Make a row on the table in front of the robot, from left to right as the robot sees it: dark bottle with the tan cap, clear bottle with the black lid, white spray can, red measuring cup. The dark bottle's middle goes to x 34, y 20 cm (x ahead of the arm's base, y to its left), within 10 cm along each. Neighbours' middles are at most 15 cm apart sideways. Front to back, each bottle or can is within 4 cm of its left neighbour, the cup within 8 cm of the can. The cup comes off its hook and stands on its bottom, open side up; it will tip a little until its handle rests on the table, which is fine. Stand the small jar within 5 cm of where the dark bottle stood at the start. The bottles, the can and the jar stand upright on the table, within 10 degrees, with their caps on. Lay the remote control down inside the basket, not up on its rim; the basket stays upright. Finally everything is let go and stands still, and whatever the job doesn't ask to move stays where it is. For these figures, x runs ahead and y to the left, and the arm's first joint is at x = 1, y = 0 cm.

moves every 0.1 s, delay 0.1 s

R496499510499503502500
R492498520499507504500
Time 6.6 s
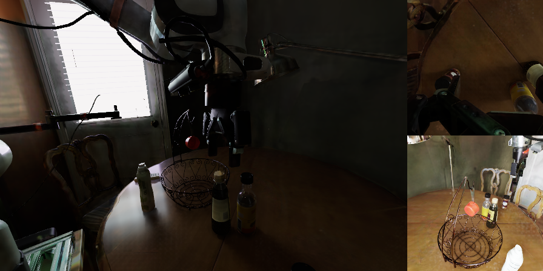C515 R510541333494599484461512591090e403445307

R485499536498516510500
R481499549497523515500
R482500558498530521500
R484502561498534524500
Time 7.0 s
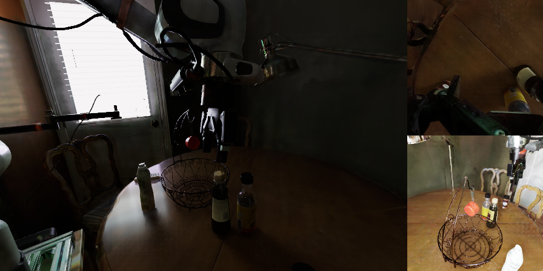C515 R504542341483597485473510596090e407446310

R487503560500538527500
R489502559501539528500
R492500558504540529500
R494496557507540529500
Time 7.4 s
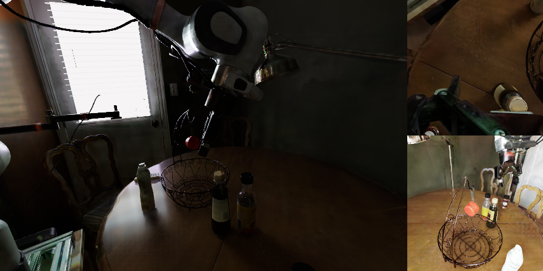C515 R496544362453588501512506599090e422450317

R497493556510540528500
R499490555511540526500
R500487556513538525500
R499485557515537523500
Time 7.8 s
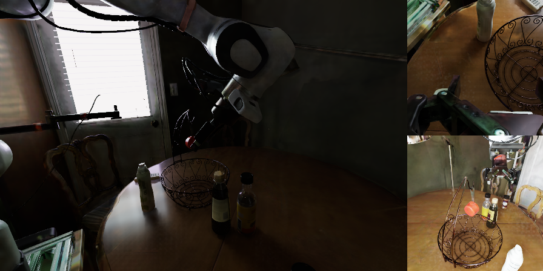C515 R495544377439574530546502589090e431453319

R498485556516534520500
R498488554515532517500
R498491548512527513500
R496491543510523510500
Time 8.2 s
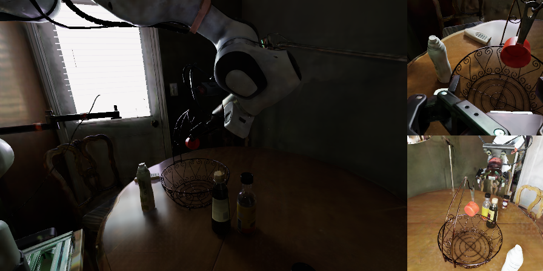C515 R496541396443552563574499567090e433454319

R493491535507517507500
R490491529504512504500
R491491518502508503500
R494491510500506502500
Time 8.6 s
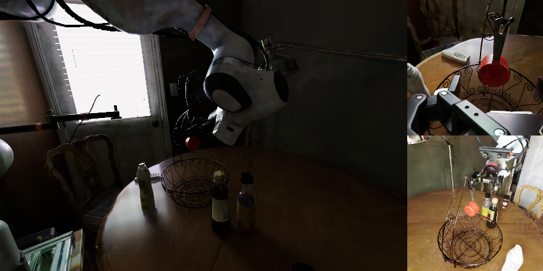C515 R495541405448544573581499558090e432454320

R496492505500505501500
R498492502500504501500
R498493502500504501500
R498493502500504501500
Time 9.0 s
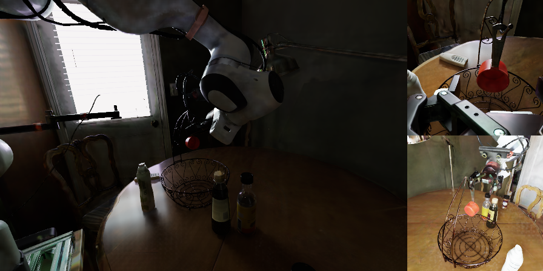C515 R494540406449544574582499557090e430453320

R498495502499503501500
R498496501
R498498501
hold
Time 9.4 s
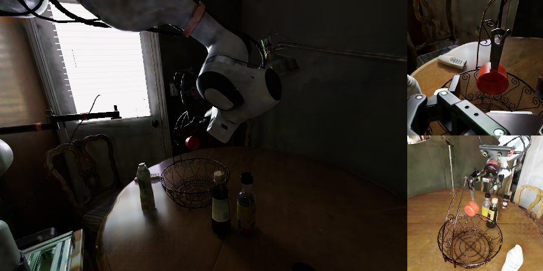C515 R494538406451544575584501555090e429452319

hold
hold
hold
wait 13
R502499500
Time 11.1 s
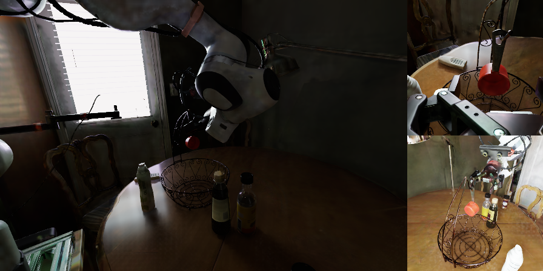C515 R493539406451544575584501555090e428452319

R502499500
hold
hold
hold
hold
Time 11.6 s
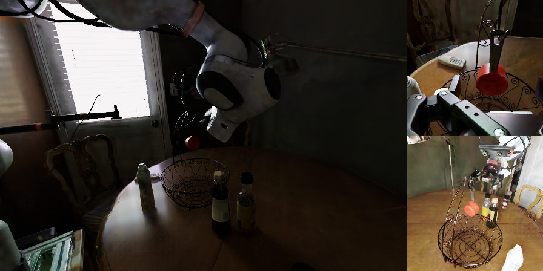C515 R494539407451544575584501555090e429453319

hold
R498510501
R498521503500501500500
R495533510501503500500
R491541516501504499500
R484539523501503499500
R479533527
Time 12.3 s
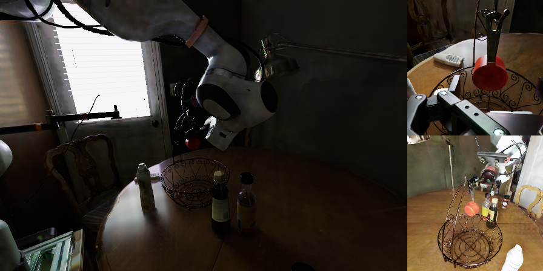C515 R494547410452544576585502552090e431454321

R480523525
R482516521
R488509511
R493505503
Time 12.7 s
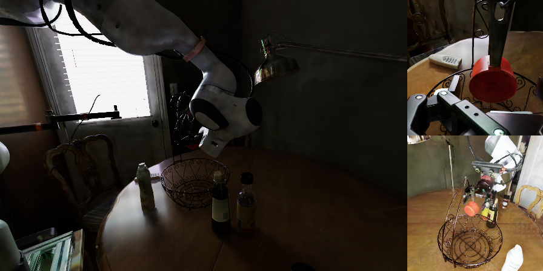C515 R488554419452544576585503552090e433455324

R497502498
R498502497
R497501497
R497500497
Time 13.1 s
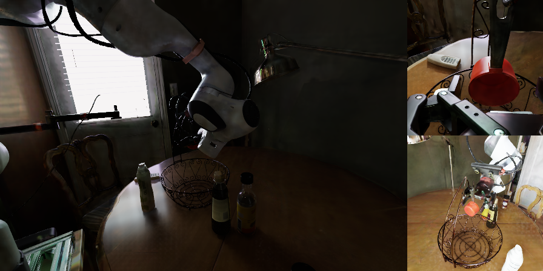C515 R488556419453544577585501552090e433455325

R497498497
R498496498
R499496498
R499497499
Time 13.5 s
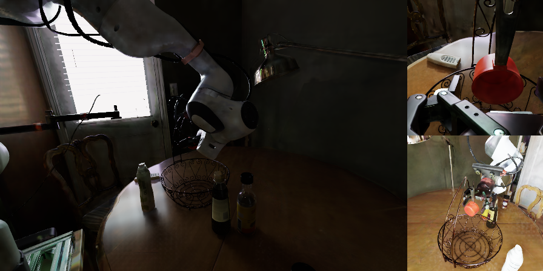C515 R487556418453544577586501552090e432455325

hold
hold
hold
hold
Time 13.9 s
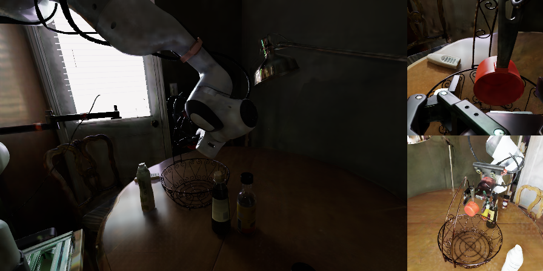C515 R487555418454544577586500552090e431455324

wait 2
R501500501500500500460
R501500501500500500460
R501500501500500500460
R501500501500500500460
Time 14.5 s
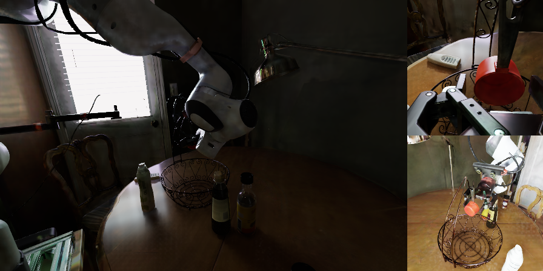C515 R487555418454544577586500552068e431455324

R501500501500500500460
R501500501500500500460
R501500501500500500460
R501500501500500500460
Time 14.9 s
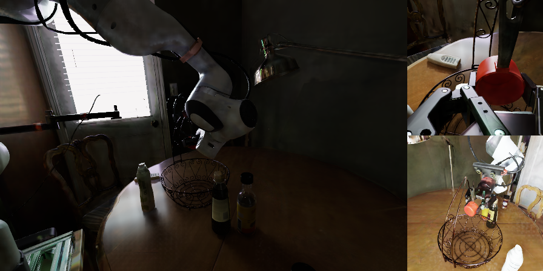C515 R487555418454544577586500552055e431455324

R501500501500500500460
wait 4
R505498496495500497490
R509496491490500494490
R512494485484499491490
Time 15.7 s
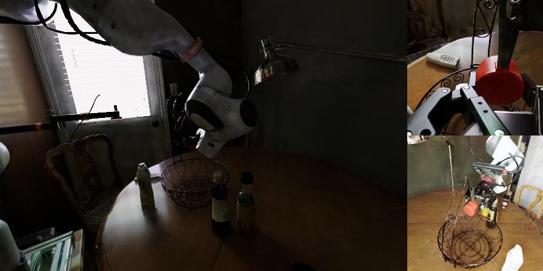C515 R488555418455545577586499551055e431454324

R512491480480499489490
R513488479478500488490
R513487479477501487490
R512485479477501488490
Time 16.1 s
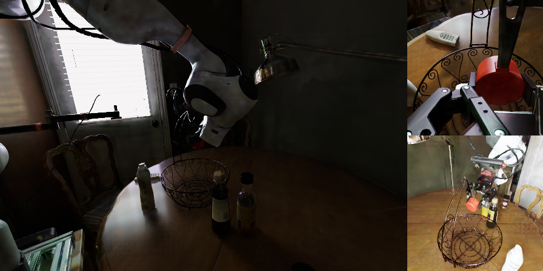C515 R493554413460563567585499552055e426452322

R511484479478501488490
R511482480479501488490
R511481480480501488490
R511478480481501489490
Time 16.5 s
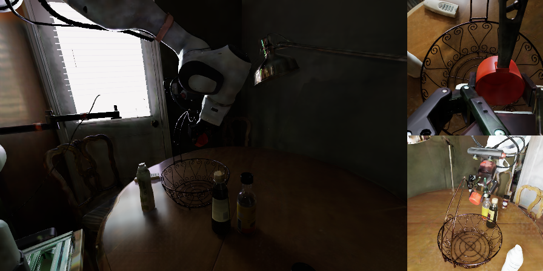C515 R497549407469580552585499552055e420450320

R511477481482501490490
R512476480483501491490
R513476480484501492490
R513477477485501493490
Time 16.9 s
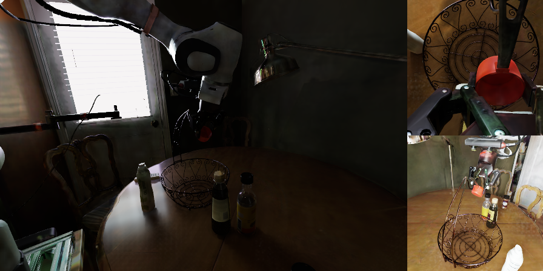C515 R501543403479590537585498552055e416448319

R511477475485500494490
R511482465487502496490
R512487456489504498490
R508502440490507499490
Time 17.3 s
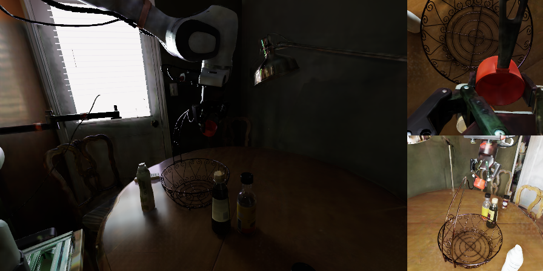C515 R506537397488596527586497551055e414448318

R503515427489509499490
R492530421488512498490
R483540422487514497490
R476545427486515495490
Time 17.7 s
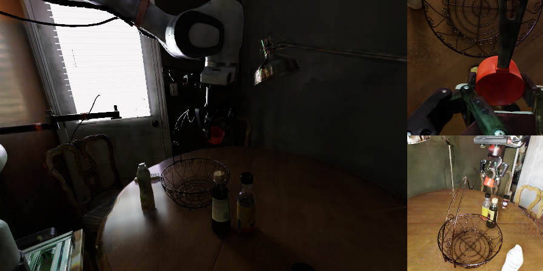C515 R510541379492598519590500543055e412447314

R472547430486516495490
R471548432485517495490
R471548433485517495490
R472547434485517496490
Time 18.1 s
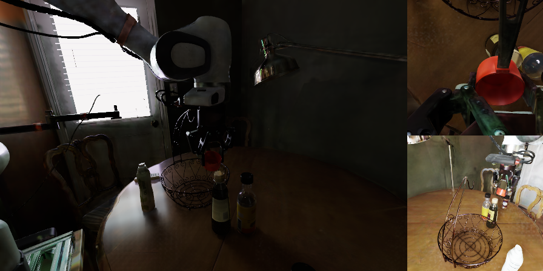C515 R504557358498600503597501525055e405446310

R473547435485517496490
R473548437485517497490
R473549438485517497490
R474550440486516498490
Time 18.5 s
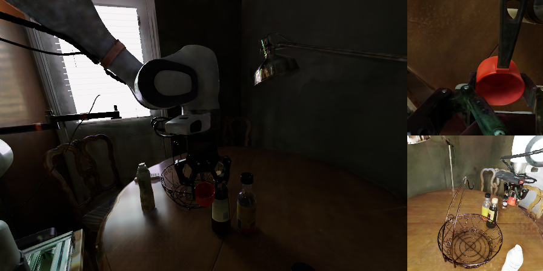C515 R498570342500600491600501510055e403445309

R474552441486515498490
R477557444487513499490
R478561447488512500490
R482563457491509501490
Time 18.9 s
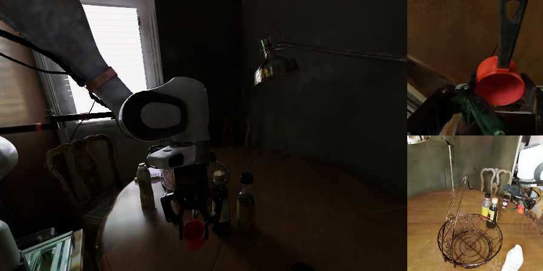C515 R491585325499597477600499494055e407446310

R485564465494506502490
R491558478497504502490
R495553486498502501490
R498541491
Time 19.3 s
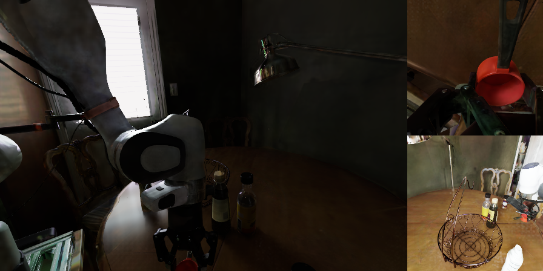C515 R487602316497596472599499487055e419448312

R500531493
R502522494
R504517494
R504511494
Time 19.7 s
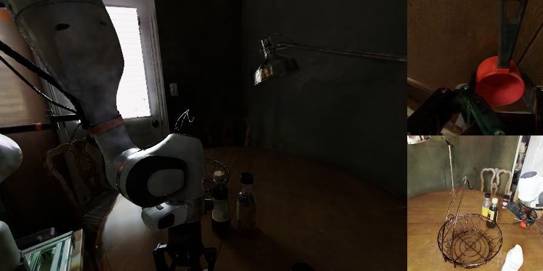C515 R486612316496596472599500486055e429452313

R503508494
R502505494
R502503494
R502503494
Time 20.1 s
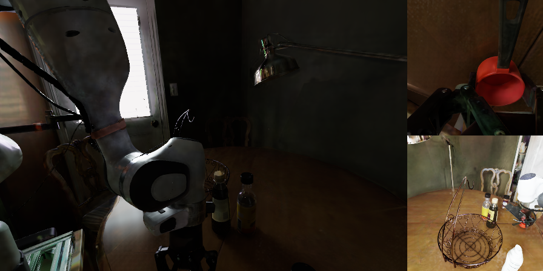C515 R486613316496596472599500486055e431453314

R502502494
R501502495
R500502497
hold
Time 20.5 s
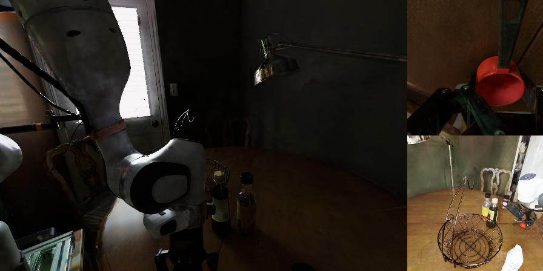C515 R487613314496596471599500486055e431453313

hold
hold
hold
hold
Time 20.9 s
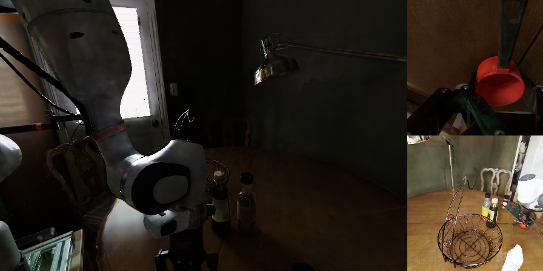C515 R487614315496596471599500487055e432453314

hold
hold
R500499500500500500528
R500499500500500500528
R500497501500500500528
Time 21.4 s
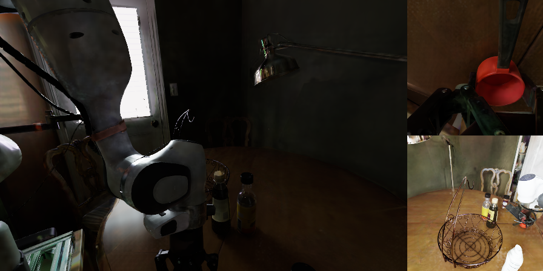C515 R487614315496596471599500487055e432453314

R500495501500500500527
R500482505500500501518
R500469509500500501509
R497450520501494501500
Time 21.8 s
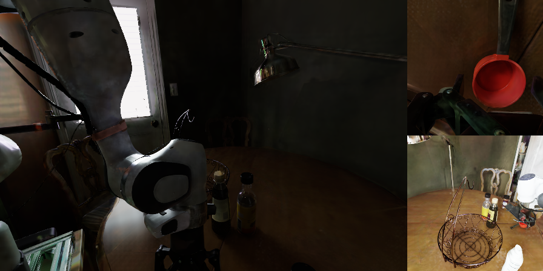C515 R488612315497596472599499486082e429452314

R493435530502488501500
R485431540504477501500
R477433546505469501500
R469442547507463503500
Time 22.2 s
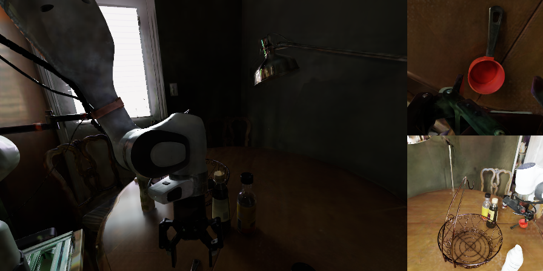C515 R490598326501597474600499499082e417448313

R465450546508459504500
R464457544508456505500
R464462543508454506500
R464466542508453507500
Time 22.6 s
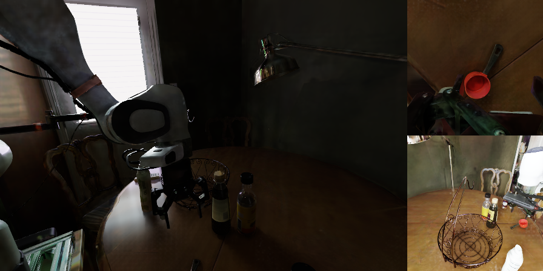C515 R484584342508598484592499538082e400445309

R464468542508452508500
R463471541507452510500
R462473541506451511500
R462474542505451512500
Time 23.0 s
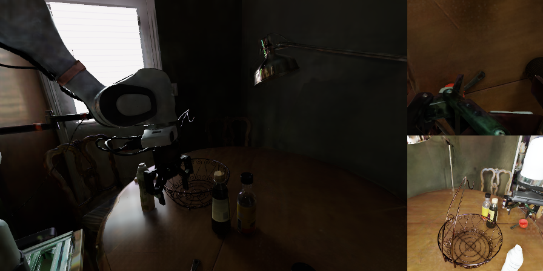C515 R476576357507600495565499576082e392445303

R463474543504451512500
R462475544503451513500
R462475545502452514500
R460475546500453514500
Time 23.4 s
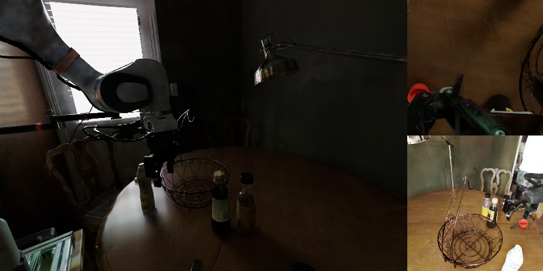C515 R466569371499600500521500598082e391446299

R460476548499453514500
R460479549498457513500
R461481549497460513500
R464485545496466511500
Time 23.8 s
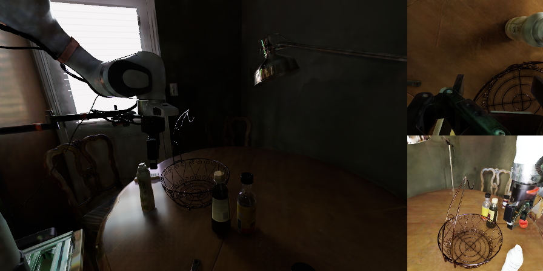C515 R455562385491600497477501597082e395445301

R467487542496471510500
R473491534496479509500
R477494528497484508500
R484496517498490506500
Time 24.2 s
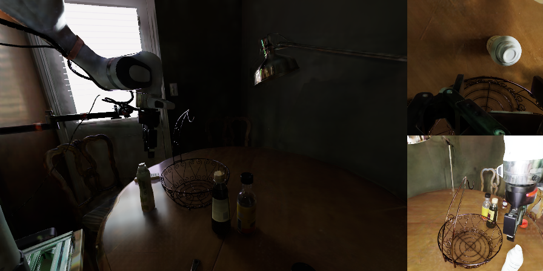C515 R447559397487599491452501588082e399445308

R489497509498494506500
R491497503499496505500
R492497501499497505500
R492497500499497505500
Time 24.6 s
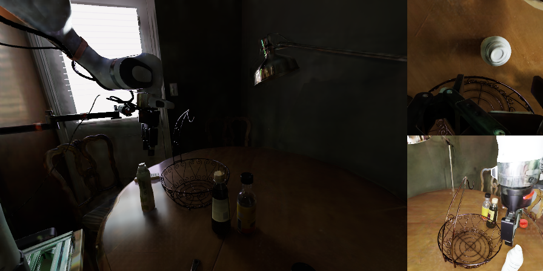C515 R446559400486598490448502586082e400445311

R492496500499497505500
R494497500499498503500
R497498501
hold
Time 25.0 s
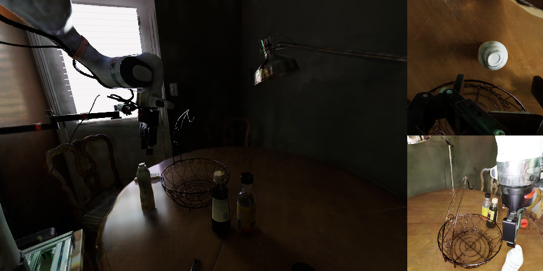C515 R444558400483598489447500585082e400445311

hold
hold
hold
hold
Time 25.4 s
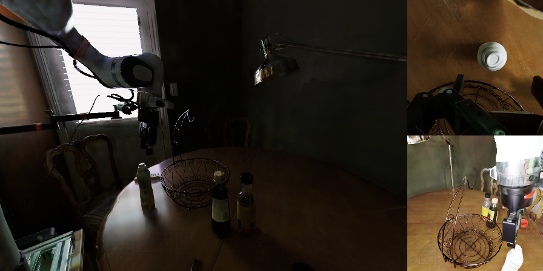C515 R444558400483598488446501584082e401445312

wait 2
R496511499
R493522497
R490538496
R489551495
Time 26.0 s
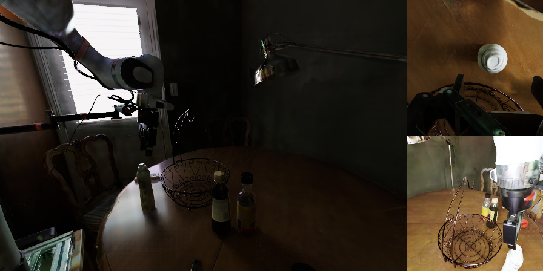C515 R443560400482598487446501584082e401445313

R489555494
R490553494
R492543495
R494533497
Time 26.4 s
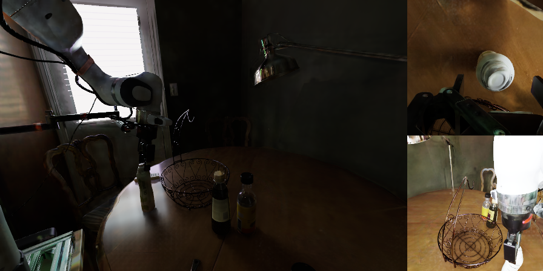C515 R440574398481597486446502584082e403446317

R497520499503500499500
R498511500503500499500
R499505501503500498500
R499503500503500498500
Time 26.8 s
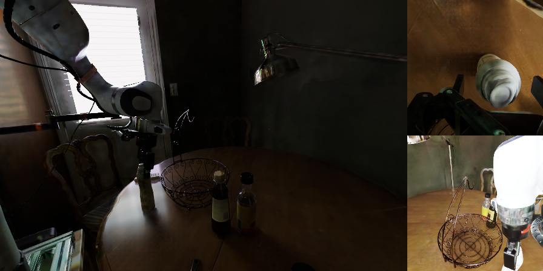C515 R439580398481597486446501584082e405447320

R499503500503500498500
R499503500503500498500
R499503499
R498501498
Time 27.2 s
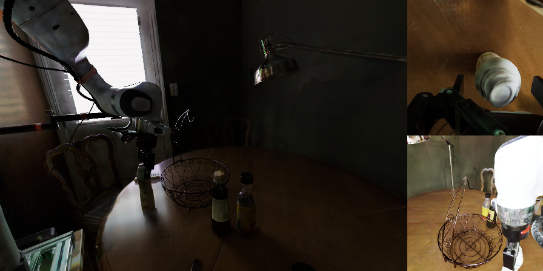C515 R439581398482598488446501584082e405447320

R498499499
R498497499
R499497499
R500498499
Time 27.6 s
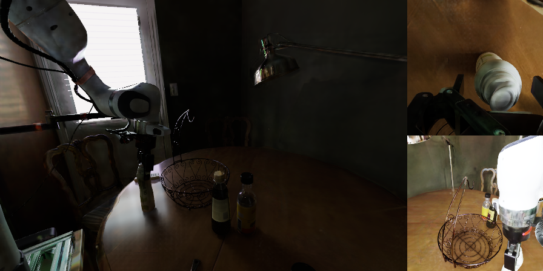C515 R439581398483598489446500584082e404446320

hold
hold
hold
hold
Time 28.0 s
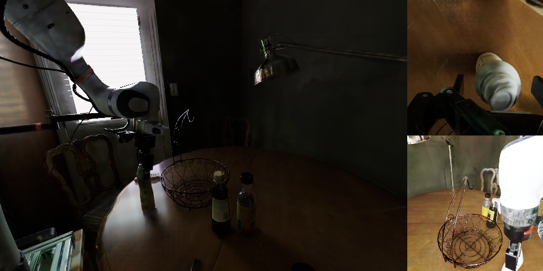C515 R439581398483598489446500584082e404446319

hold
hold
hold
R500501501499500500460
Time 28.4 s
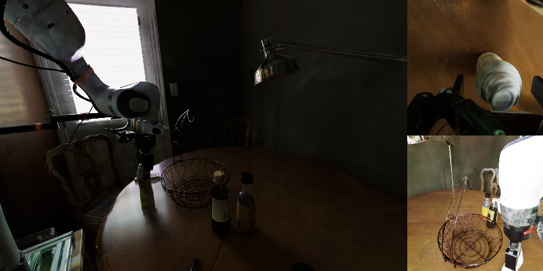C515 R439581397483598489446500584082e404446319

R500501501499500500460
R500501501499500500460
R500501501499500500460
R501501501499500500460
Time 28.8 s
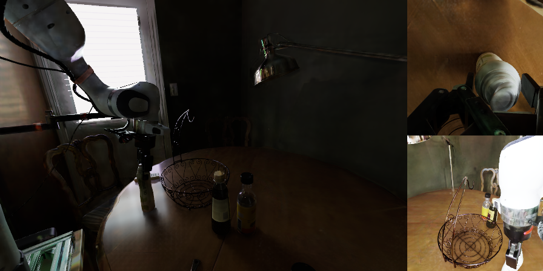C515 R438581398483598489446500584052e404446319

R501501501499500500460
R501501501499500500460
R501501501499500500460
hold
